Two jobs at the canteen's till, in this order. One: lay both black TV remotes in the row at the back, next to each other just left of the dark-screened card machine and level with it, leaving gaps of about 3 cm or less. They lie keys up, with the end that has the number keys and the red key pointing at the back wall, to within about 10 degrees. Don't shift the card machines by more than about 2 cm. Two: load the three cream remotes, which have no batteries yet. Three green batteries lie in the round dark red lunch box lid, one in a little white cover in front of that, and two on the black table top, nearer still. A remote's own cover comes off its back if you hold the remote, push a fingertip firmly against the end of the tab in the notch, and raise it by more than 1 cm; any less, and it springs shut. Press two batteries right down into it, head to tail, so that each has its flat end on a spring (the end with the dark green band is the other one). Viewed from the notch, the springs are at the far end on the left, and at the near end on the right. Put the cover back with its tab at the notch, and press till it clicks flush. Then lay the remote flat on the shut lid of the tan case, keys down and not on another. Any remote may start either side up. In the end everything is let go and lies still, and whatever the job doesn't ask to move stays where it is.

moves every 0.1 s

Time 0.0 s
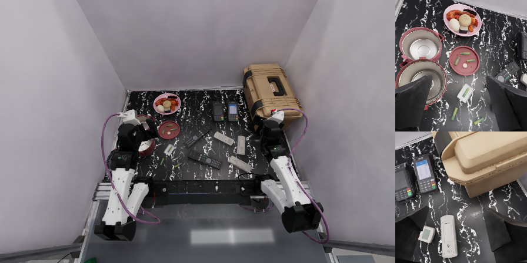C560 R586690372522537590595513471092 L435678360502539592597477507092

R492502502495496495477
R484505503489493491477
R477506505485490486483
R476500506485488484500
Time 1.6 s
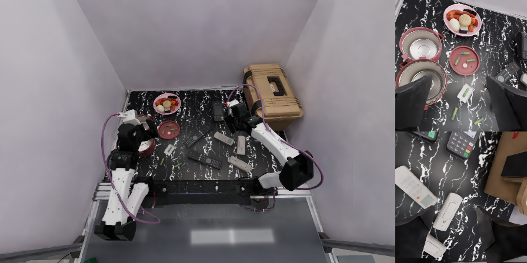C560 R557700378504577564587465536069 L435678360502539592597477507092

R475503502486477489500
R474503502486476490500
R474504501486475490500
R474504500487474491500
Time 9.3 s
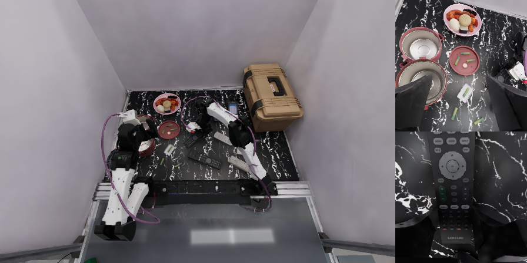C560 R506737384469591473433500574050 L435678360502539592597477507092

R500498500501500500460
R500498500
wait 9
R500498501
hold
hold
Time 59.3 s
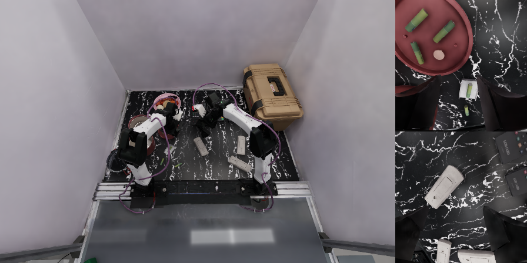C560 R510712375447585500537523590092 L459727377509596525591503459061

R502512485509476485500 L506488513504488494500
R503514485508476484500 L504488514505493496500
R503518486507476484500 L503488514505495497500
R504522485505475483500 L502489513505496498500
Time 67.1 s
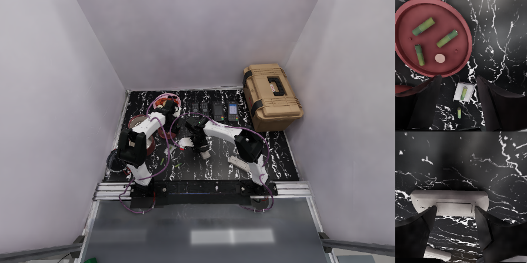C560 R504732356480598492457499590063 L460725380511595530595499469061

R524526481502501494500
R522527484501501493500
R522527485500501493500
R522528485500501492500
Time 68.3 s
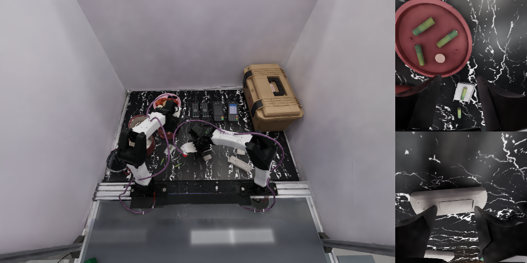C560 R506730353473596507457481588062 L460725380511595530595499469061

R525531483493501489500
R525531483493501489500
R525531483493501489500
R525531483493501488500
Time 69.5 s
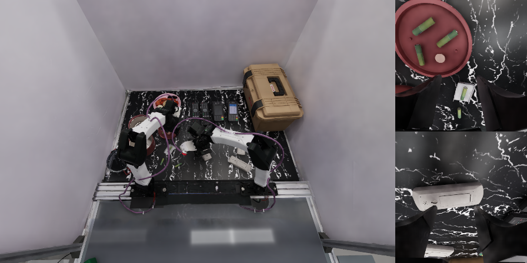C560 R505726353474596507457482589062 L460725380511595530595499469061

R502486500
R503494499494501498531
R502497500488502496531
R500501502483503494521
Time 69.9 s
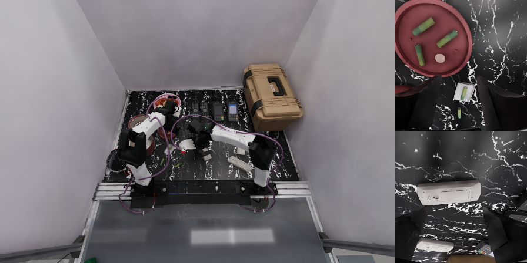C560 R505722352474597504457485589091 L460725380511595530595499469061

R504512500479503490500
R511517497482503490500
R513513493488502492500
R512507492493500495500
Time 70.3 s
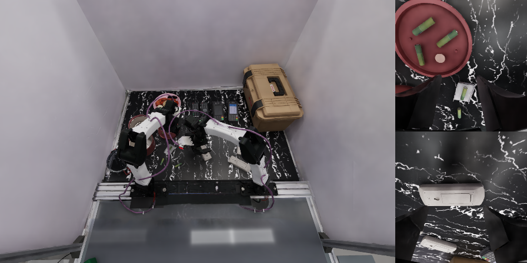C560 R504724353482598490459502591092 L460725380511595530595499469061

R507503495496500498500
R504508499
R502512500
R502514501
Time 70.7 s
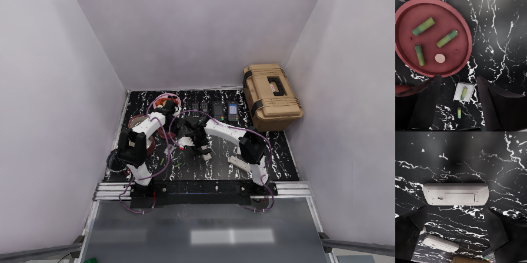C560 R505724352482598488459504591092 L460725380511595530595499469061

R503517501
R503520501
R504522501
R503522501
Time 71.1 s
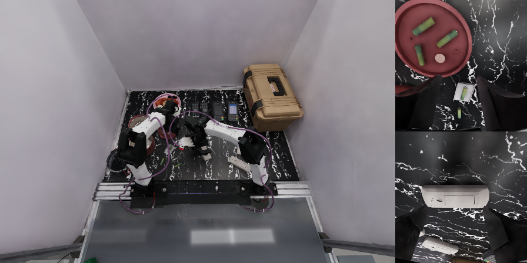C560 R505726352482598488459503591092 L460725380511595530595499469061

R503520501
R503517501
R503515501
R504514501
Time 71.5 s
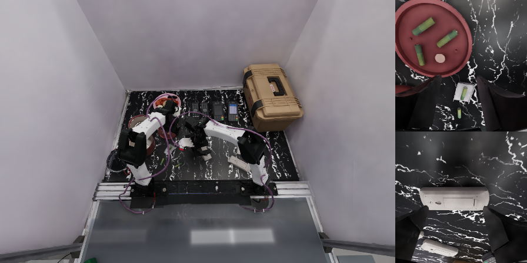C560 R504727352482598489459503591092 L460725380511595530595499469061

R504513501
R505513500
R504512500
R503507501
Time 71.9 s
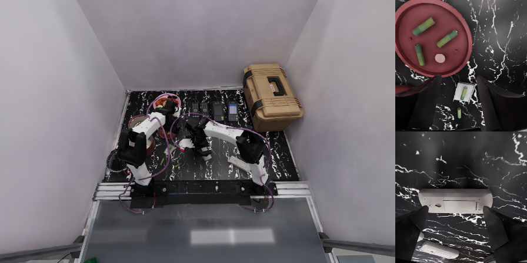C560 R506730352483598487460505591092 L460725380511595530595499469061

R501503501
R499499501
R500499500
hold
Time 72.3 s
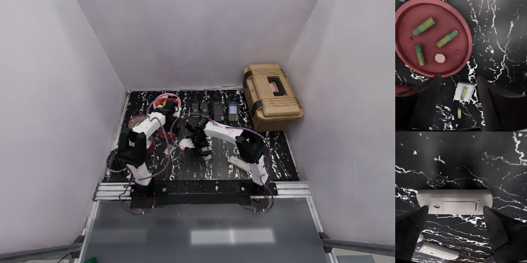C560 R506731352483598487460505591092 L460725380511595530595499469061

hold
R500501500
R500504500500498500500
R500506500
R499508500500497500500
R499507500
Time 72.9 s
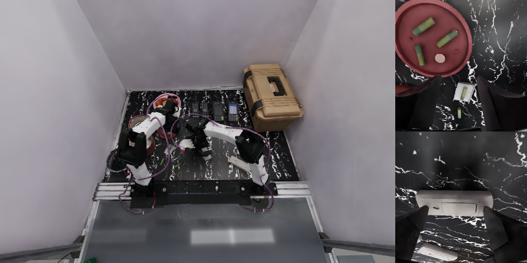C560 R506732352483598487459505591092 L460725380511595530595499469061

R499505500
R502508498499499498500
R505513496498499497500
R507517494496499495500
R510521492495499494500
R510521492495499494500
R509521492495499494500
R509521492495499494471
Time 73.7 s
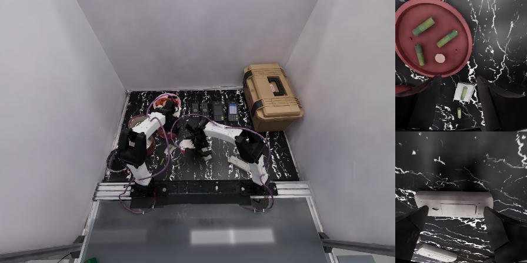C560 R506733352483598487458505590092 L460725380511595530595499469061

R509521492496499494471
R510521492496499493478
R510520493496499493500
R510520493496499493500
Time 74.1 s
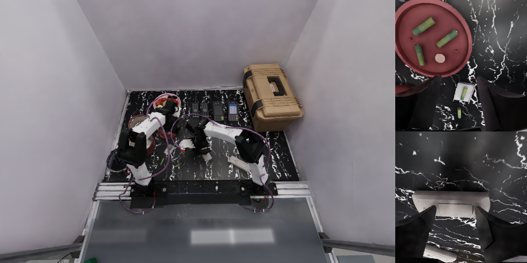C560 R505732352482597486458505590065 L460725380511595530595499469061

R510519493496499493500
R510520493496499493500
R510520493496499493500
R510519493496499493500
R513520489497499493500
R515521486498500493500
R518520483499500493500
R521520482500500493500
R523520480501501492500
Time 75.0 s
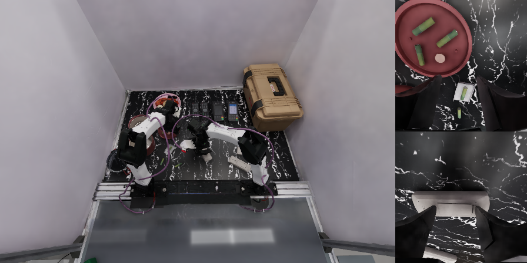C560 R506732352478597490457500590065 L460725380511595530595499469061

R525521478502501491500
R526521476503501491500
R527522476502501490500
R526522478500501489500
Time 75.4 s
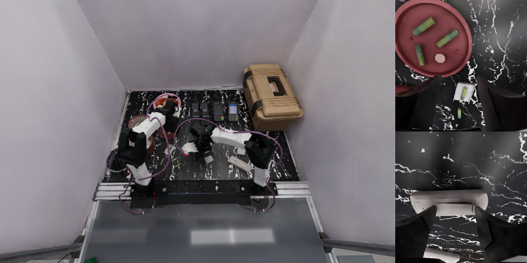C560 R508731349475597497457492590064 L460725380511595530595499469061

R525523479499502489500
R526524479499502489500
R528524477499502489500
R528525477498502488500
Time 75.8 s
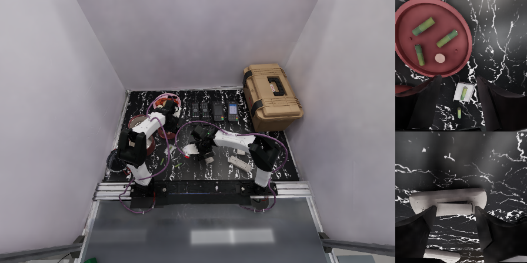C560 R508731348472596503457485589064 L460725380511595530595499469061

R529526476498502487500
R530526475498502487500
R530527475496502487500
R529526476494503487500
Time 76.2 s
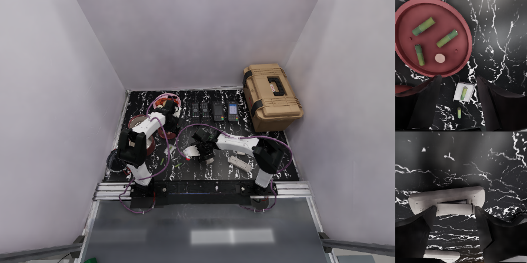C560 R509730348470595509457478588064 L460725380511595530595499469061

R530528476491503485500
R530528476491503485500
R530528476491503485500
R530528476491503485500
R530528476491503485500
R530528476491503485500
R530528476490503485490
R530528476490503485490
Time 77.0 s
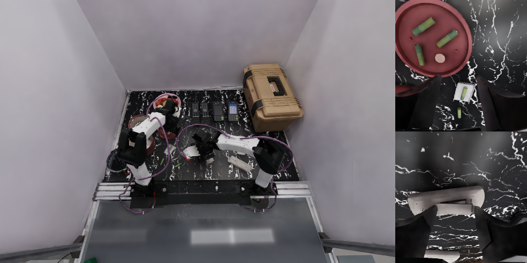C560 R509730348469595510458477587061 L460725380511595530595499469061

R530528476490503485492
R530528475490503485493
R530528475490503485493
R530528475490503485493
R530528475490503485490
R530528475490503485490
R523517482495503489490
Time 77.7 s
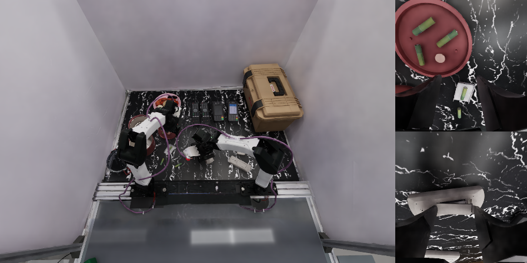C560 R509730348469595511458476588061 L460725380511595530595499469061

R515507488499503493490
R508496494504503498490
R500486500508503502490
R501474502501503499506
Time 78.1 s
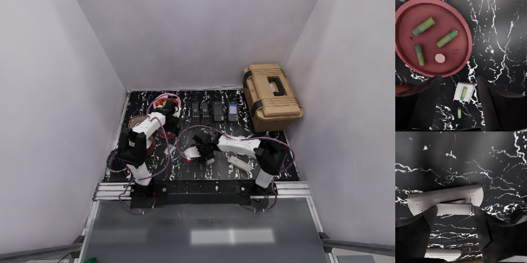C560 R510730347470595512458475587061 L460725380511595530595499469061

R498462505495503497500
R497463506494503497500
R497475503496502498500
R506495496496502496500
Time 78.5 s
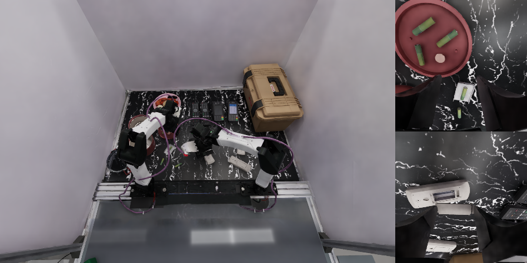C560 R507720349470595510459477588061 L460725380511595530595499469061

R507502494497501496500
R503499498
R500497500
R499497500
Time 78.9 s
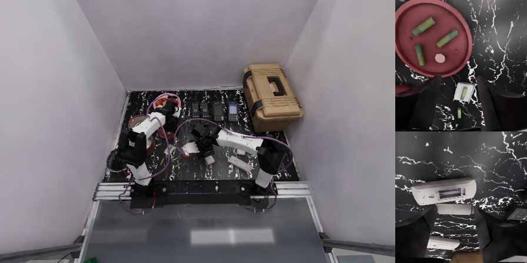C560 R509721348473596508458481589061 L460725380511595530595499469061

R498497501
R497497502
R497497502
R497497502
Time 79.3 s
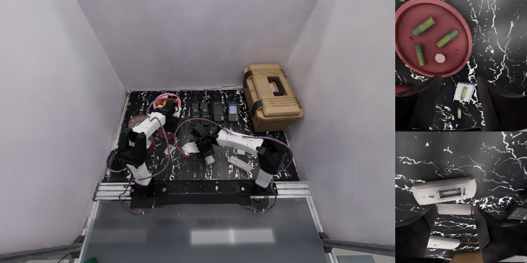C560 R509720348473596508459481589061 L460725380511595530595499469061

R498498501
hold
hold
hold
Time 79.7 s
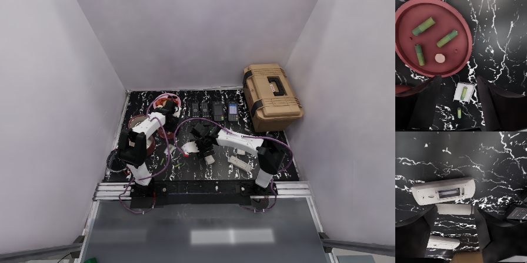C560 R509720348473596508459481589061 L460725380511595530595499469061

R512500510499505499500 L495498486496500501467
R524499520498510499500 L491497471492500502467
R534498527497514499500 L488496459490499503477
R539498529496516500500 L486495452488499503500
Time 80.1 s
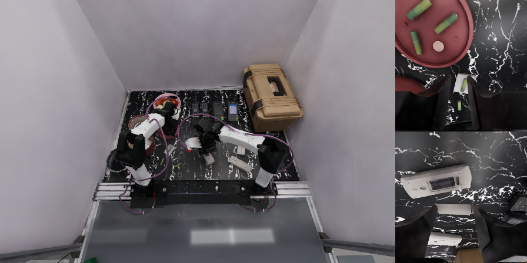C560 R513720353474596510466482592061 L458725375509597525595499468028

R539497526495515500500 L485495450488499504500
R536497522494514501500 L484497450487499504500
R536496522494514501500 L484501449486498504500
R535496523495514502500 L483502449486498504500
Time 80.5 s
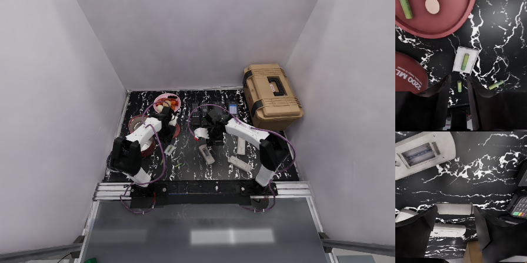C560 R527719364477597511485485598061 L453723360505599513595499469028

R534497523495514501500 L484504449486498504500
R535500522494514501500 L484510452486498504500
R535502522494514501500 L484516455486498504500
R535503521494514501500 L484520458486498504500
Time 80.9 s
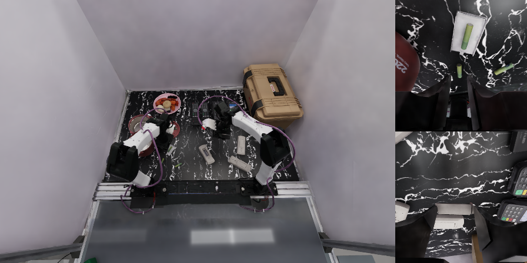C560 R538719373478597512502489599061 L449726346501600501595499469028

R535503522494514501500 L489521471489498503500
R534503522494514501500 L494520484494498501500
R533503522494514502500 L497519495
R534504521494514502500 L499515499
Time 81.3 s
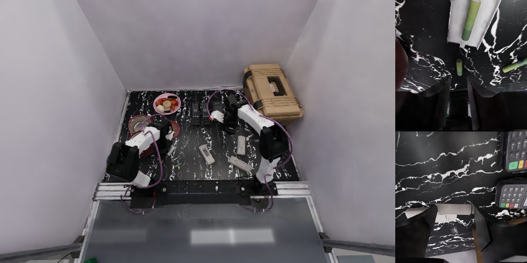C560 R550720383480597512519492598061 L447732340498600494595500469028

R534506521494514502500 L500510502
R533507521495514502500 L501507502
R529512518495514502500 L500506501
R524515514495513502500 L500506499
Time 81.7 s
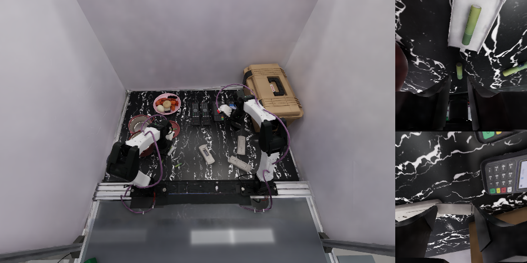C560 R561722391482598512534495594061 L447733341499600495595500470028

R518516510495511502500 L499505499
R514514509496509502500 L500503498
R511511508498508502500
R506509506499505502500
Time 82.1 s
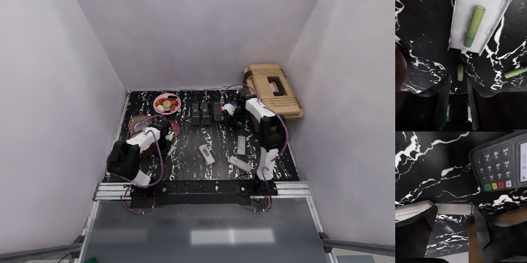C560 R566727394483598509543499590061 L446734341499600494596499471028

R502509504500503502500
R499510503
R499511502
R499512500
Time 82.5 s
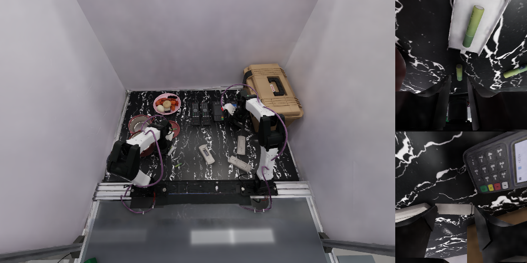C560 R566729396483598511544498590061 L447734340499600494596499471028

R500515498
R500515495
R500513494
R500510494
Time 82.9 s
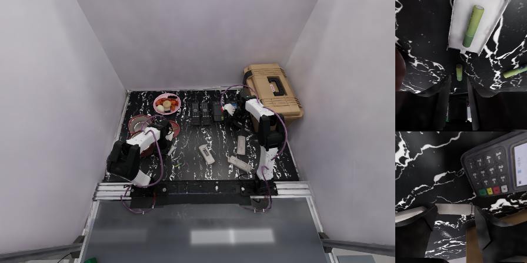C560 R566730396483598511544498590061 L447734340499600493596499471028

R500508494
R500508494
R500508493
R501507494
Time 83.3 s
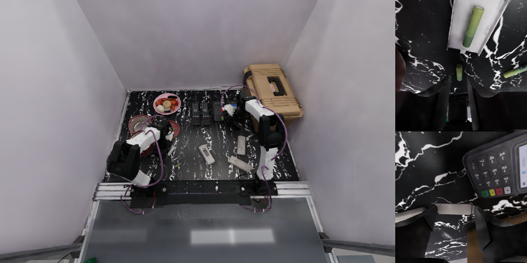C560 R566731396482598511544498590061 L447734340499600493596499471028

R501504497
R501502499
hold
hold
